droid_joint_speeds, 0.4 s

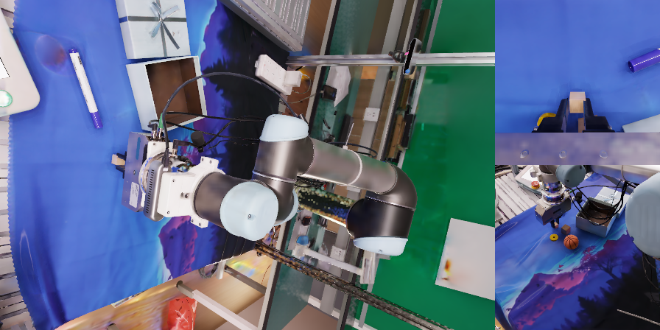R joints -5 -60 80 -110 -90 -6, 679 47 24, 0 0 -100, 0 -100 0, 19. Camera 991 -52 579, -81 11 -58, -59 -17 79

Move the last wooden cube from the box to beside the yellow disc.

[0.00, 0.00, 0.00, 0.00, 0.00, 0.00, 0.70]
